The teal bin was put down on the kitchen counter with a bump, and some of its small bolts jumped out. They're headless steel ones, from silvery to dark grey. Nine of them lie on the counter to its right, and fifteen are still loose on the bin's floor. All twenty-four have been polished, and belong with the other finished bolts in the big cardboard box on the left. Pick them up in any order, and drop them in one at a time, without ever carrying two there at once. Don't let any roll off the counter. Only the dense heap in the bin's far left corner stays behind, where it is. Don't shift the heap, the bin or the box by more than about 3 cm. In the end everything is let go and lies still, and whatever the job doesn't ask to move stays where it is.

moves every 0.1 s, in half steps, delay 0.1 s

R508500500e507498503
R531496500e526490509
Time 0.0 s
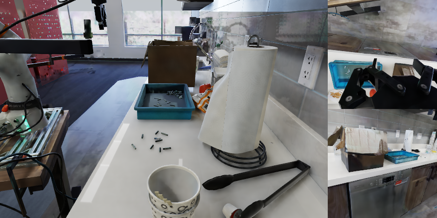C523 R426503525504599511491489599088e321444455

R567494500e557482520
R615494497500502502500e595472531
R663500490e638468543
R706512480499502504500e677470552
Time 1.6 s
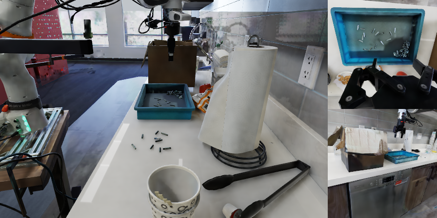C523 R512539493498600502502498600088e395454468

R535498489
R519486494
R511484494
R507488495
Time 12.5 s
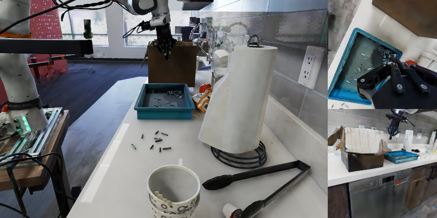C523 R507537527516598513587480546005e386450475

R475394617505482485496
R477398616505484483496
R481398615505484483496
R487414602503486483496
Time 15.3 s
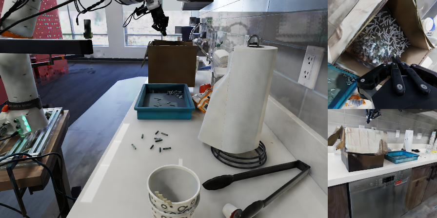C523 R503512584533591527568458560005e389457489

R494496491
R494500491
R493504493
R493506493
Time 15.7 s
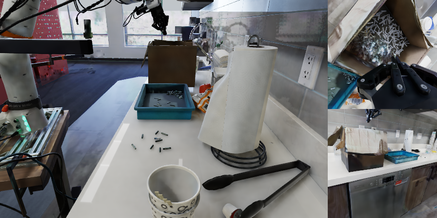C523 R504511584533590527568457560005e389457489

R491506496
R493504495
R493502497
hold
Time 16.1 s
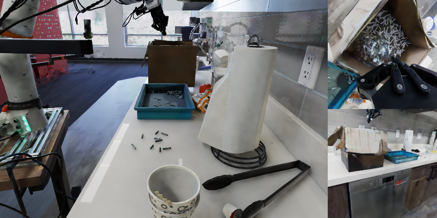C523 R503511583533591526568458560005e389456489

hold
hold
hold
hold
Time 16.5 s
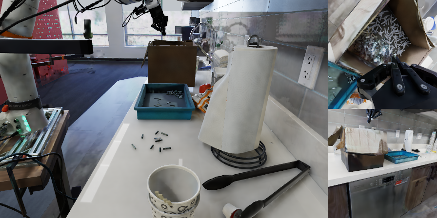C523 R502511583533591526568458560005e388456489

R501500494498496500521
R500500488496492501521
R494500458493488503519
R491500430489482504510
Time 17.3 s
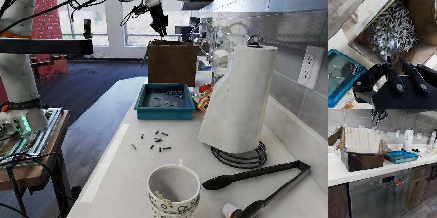C523 R502512570529593521564465568026e386453484

R472528407491476506500
R474534413493476505500
R475548419493476505500
R478556425493476505500
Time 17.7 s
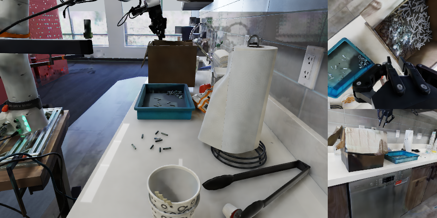C523 R499516556525595517559471576026e381449479

R483560432493474505500
R486562437493474505500
R491564441494474503500
R494562444496474503500
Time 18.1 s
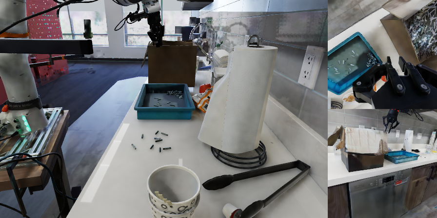C523 R495526544519597513552479583026e379447476

R496562444496472503500
R497560442496472503500
R500558443496474503500
R500558445498474500500
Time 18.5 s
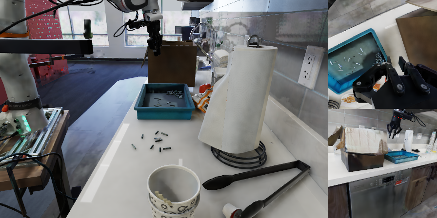C523 R493536533513599509543487589026e379447474

R500560445498474500500
R500560447498474500500
R501564449498474502500
R503566451498474502500
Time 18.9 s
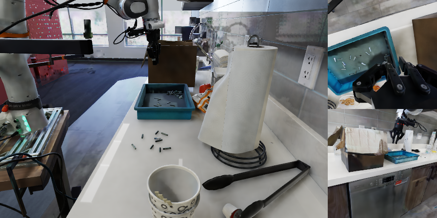C523 R491546523508600505534492594026e380447472

R507566452498476502500
R512572455500476500500
R515578459500476500500
R517582462500478500500
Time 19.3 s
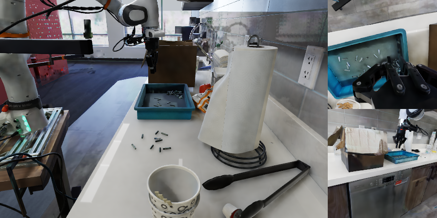C523 R488556514504600503524497597026e381447471

R520588466500478500500
R523592469500480500500
R523592473500480500500
R528566485500486498500
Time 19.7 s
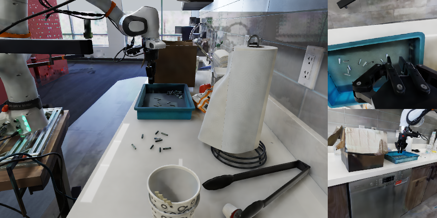C523 R486568507500600501516499599026e385449471

R529560493499486496500
R533554500501488496500
R531552500501486496500
R533550500501488496500
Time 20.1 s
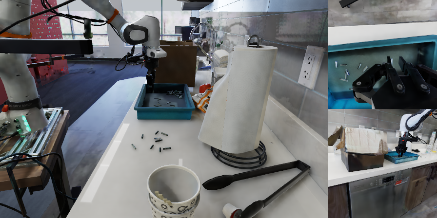C523 R485577505498600500512501599026e389451472

R533542500501490496500
R533536502501492494500
R533530504501492494500
R534526506503492493500
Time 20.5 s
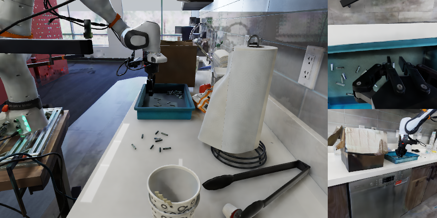C523 R485583504497600499510501599026e391453473

R534526506503494493500
R534526506503494493500
R532524506503494493500
R532524506503494493500
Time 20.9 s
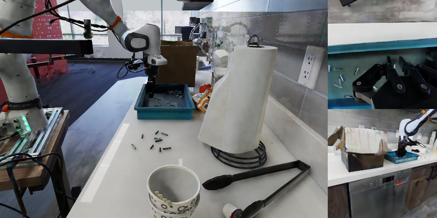C523 R485585504497600499510502600026e393454473

R532518506503494493500
R532514506503494493500
R532510506503494493500
R532508506503494493500
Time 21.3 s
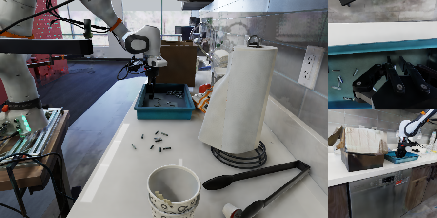C523 R485587504497600499510502600026e394454474

R532508506503494493500
R527508505503494495500
R522506506
R515504505
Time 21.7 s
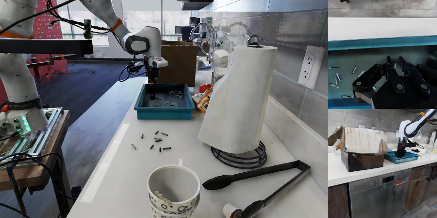C523 R487587504499600500508500600026e394455474

R511502506
R505502505
hold
hold
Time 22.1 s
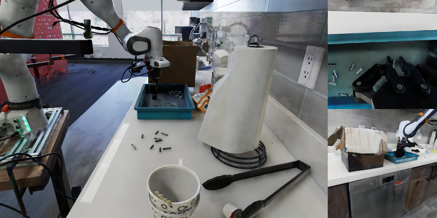C523 R490588505500600500507500600026e396456474

R496502499
R496502499
R496502499
R496502499
R496502499
R496502499
R496502499
R496502499
R496502499498502500474
R496502499498502500474
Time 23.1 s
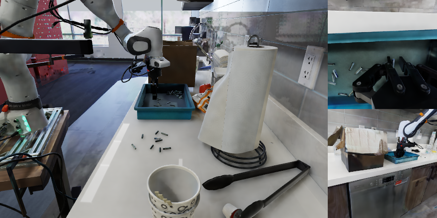C523 R490588505500600500507500600025e396456474

R496502501498502500477
R494502503500502500488
R494502503
R494502503
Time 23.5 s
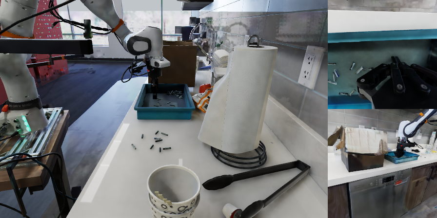C523 R490588504500600500506500600005e396456473

R494502503
R494502503
R494502503
R494502503
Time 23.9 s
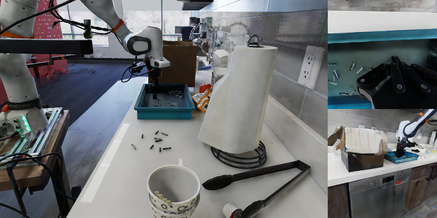C523 R490588504500600500507500600005e396456473

R494502503
R494502503
R494502503
R494482503
R494464503
R495426505
R497386505502500498496
R502344510505500495496
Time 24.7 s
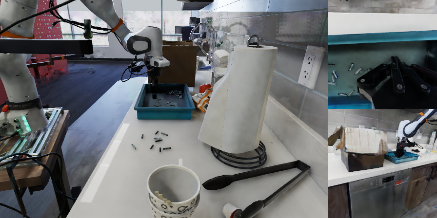C523 R489586506500600500507500600005e394455474

R507316515507500493496
R504348511507500493496
R504352524509502492496
R504356534509502492496
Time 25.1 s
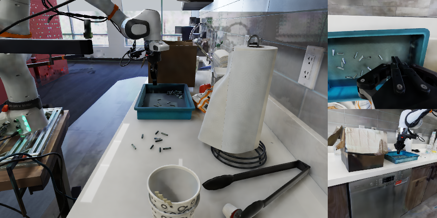C523 R490567509504600502506498600005e386450472

R508348553510502490496
R513338567512500488496
R514340583514500487496
R515346591516500487496
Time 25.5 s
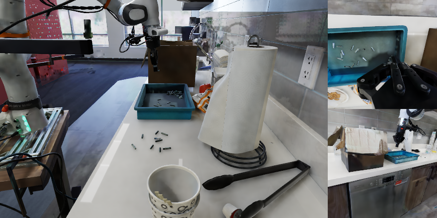C523 R491550517510599506506494600005e380446471

R516358599516500487496
R520368606516502487496
R523378612516502487496
R526384617516500487496
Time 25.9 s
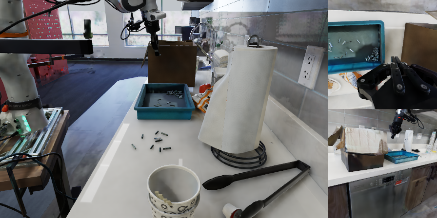C523 R493533533517598512506486599005e377445472

R528398607512500490496
R530412596510500490496
R534426585508500490496
R537438580506500491496
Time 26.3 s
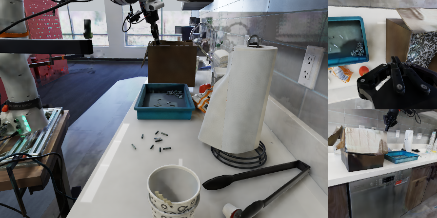C523 R494521551523595519504479598005e377446475

R539444580506502491496
R539448578506502491496
R540454582506502491496
R541460578506500491496
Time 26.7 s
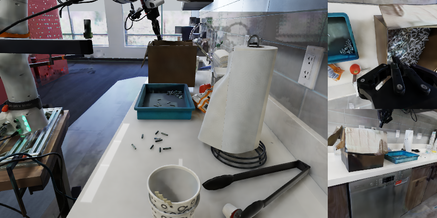C523 R496516564527594522504476597005e381449479

R540464572504500491496
R540468560504500491496
R539468548502500491496
R536468538502502491496
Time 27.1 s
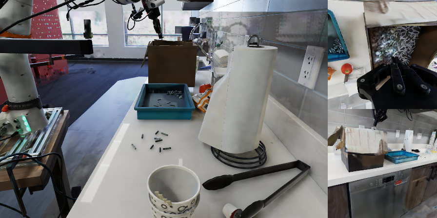C523 R498515575529593524503474596005e385452483

R534468528503502493496
R531468523503502493496
R530470517503500493496
R527470515503500493496
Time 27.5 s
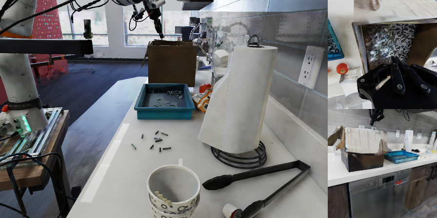C523 R499515580530592525503473596005e387454486

R527470515503500493496
R527470515503500493496
R527470511501502494496
R525470505501502494496
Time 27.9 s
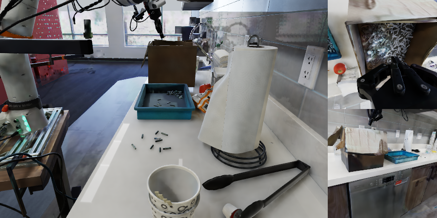C523 R500515583530592526503472596005e388455487

R524470500
R522470496
R521468492
R521470492
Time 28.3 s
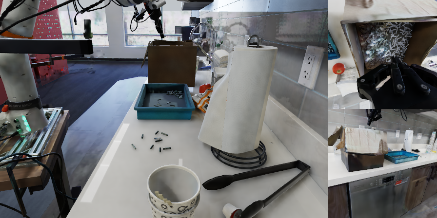C523 R500515584531591526503472596005e389456488

R519474490
R515484491
R508494490
R503502493
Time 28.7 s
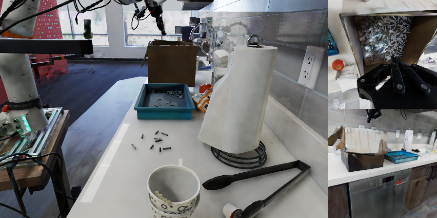C523 R503511584534590527503471596005e389456488

R499504496
R498504498
hold
hold
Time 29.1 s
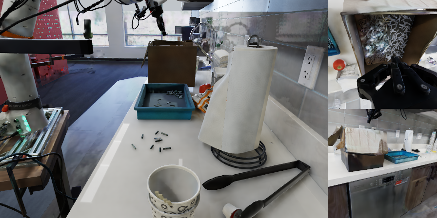C523 R503512583533591526503472596005e390457488

hold
hold
hold
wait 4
R497498493498496502521
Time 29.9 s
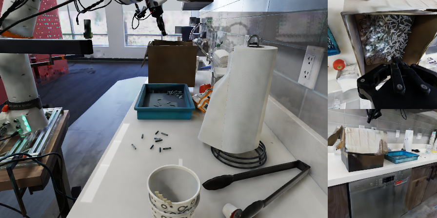C523 R503512583533591526503472596005e390457488

R495498485496494503521
R494498456493490503521
R493498430493488505516
R492496436495490505507
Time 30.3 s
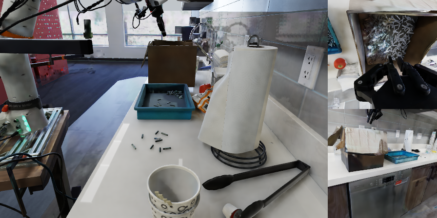C523 R503512581532592524499475597023e390456487

R484500426495490505500
R474504417495490507500
R467510409493488507500
R465522401493488507500
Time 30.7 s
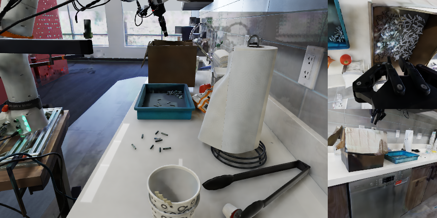C523 R505512570530593521495479598026e389455484

R465532399493486507500
R465540401493486507500
R464552407494486509500
R467560413493486507500
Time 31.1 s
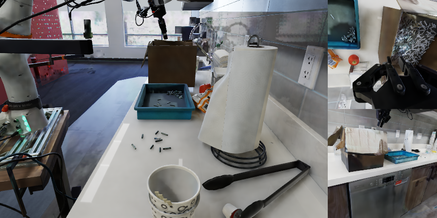C523 R504516557525595518488484598026e386451479

R468566418493486507500
R471568422493484507500
R473568424493484507500
R478566425495484505500
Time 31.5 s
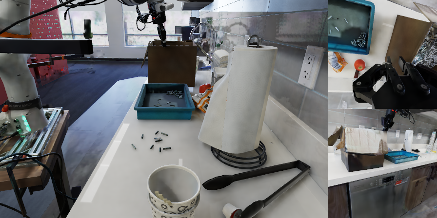C523 R502526545519597514481490598026e385450476

R478566425495486505500
R480566424497486505500
R480566426496486503500
R482566428496484503500
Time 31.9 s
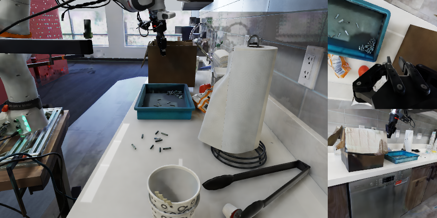C523 R501536534513599510473494596026e386450474

R485566430496484503500
R485566432496486503500
R489570433498486502500
R491574432498486502500
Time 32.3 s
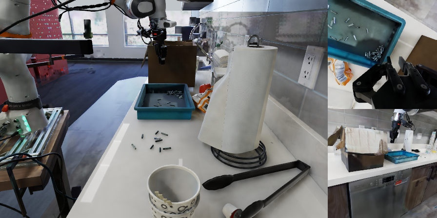C523 R499546523508599506465497593026e387450473

R494576436498486502500
R496580438498488502500
R497584442498488500500
R500584443498488500500
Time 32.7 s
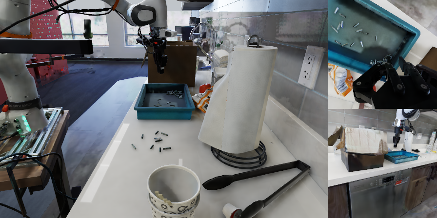C523 R497556514504600504458498591026e389451471

R500588445498490500500
R500590447496490501500
R503588449496490499500
R504566465497494496500
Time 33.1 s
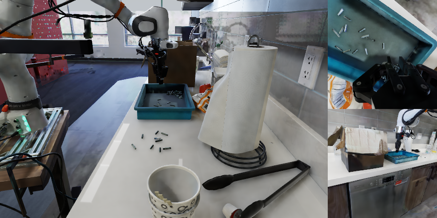C523 R496569506500600502452498588026e393453470

R505560475499494496500
R505554483499496496500
R505552485499496496500
R505550485
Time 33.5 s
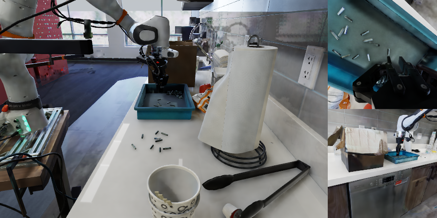C523 R496577502498600500449499586026e396456470

R505542485499498496500
R506536487
R506528491501498494500
R507524493500500492500
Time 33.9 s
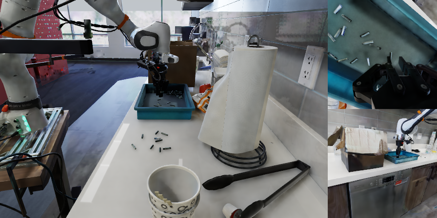C523 R496583501497600500448499585026e399458471

R507524493500500492500
R505524493501502494500
R503522493501502494500
R505520493501502494500
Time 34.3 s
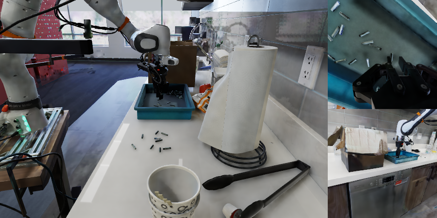C523 R496586501497600500447499585026e400459471

R505516493501502494500
R505512493501502494500
R505508493501502494500
R505506493501502494500
